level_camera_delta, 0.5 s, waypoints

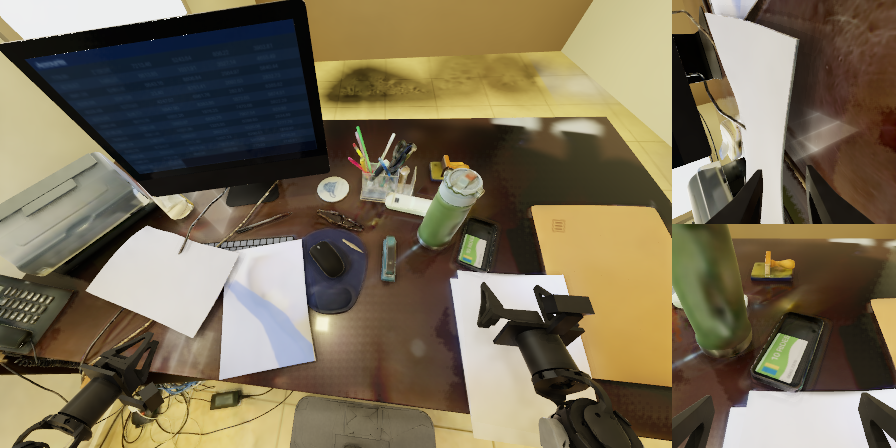R 289 469 121, 10 34 93, 99 -1 -10, 89. L -450 534 45, 14 50 86, -18 86 -47, 27. Camera 586, -7 85 51, 100 8 0

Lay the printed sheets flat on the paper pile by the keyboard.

L500521552506487499501
